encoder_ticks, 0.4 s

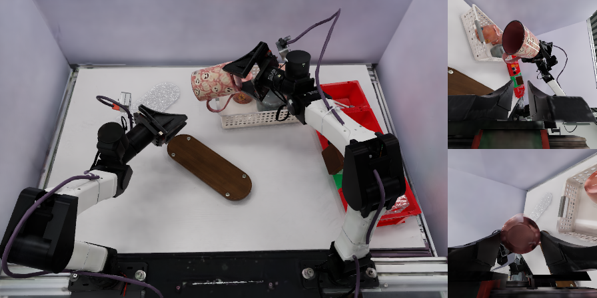R joints 17 106 81 11 -31 61, 473 -37 259, 64 74 -20, 15 -38 -91, 87. L joints -13 81 31 51 29 -74, 353 111 224, 74 -67 1, -19 -20 96, 35. Camera -173 2 946, 52 -1 -86, -1 -100 0
2244,3251,2966,2177,1695,2748,87,1905,2967,2400,2626,2380,1202,35

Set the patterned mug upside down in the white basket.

2289,3316,3199,1897,1864,2498,46,1842,2891,2507,2296,2267,1497,36
